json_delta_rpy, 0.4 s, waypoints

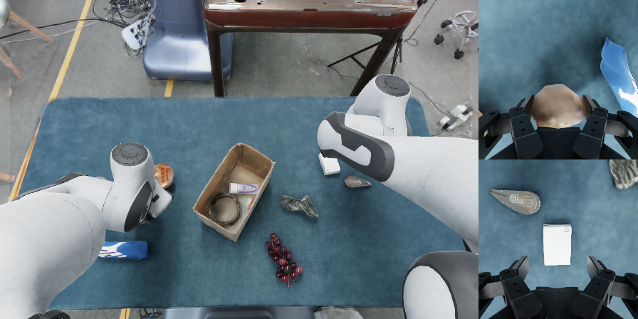R 613 -318 99, 0 0 -100, -20 98 0, 74. L 412 273 49, -18 20 -96, -83 50 26, 60. Camera 245 -16 875, 39 0 -92, 3 -100 1

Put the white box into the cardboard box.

{"right": {"position": {"x": 0.7, "y": 0.3, "z": -3.3}, "rotation": {"roll": 0.0, "pitch": -0.1, "yaw": 0.0}}, "left": {"position": {"x": -0.4, "y": -0.8, "z": 1.5}, "rotation": {"roll": -0.3, "pitch": 0.0, "yaw": 0.0}, "grip": 0.91}}
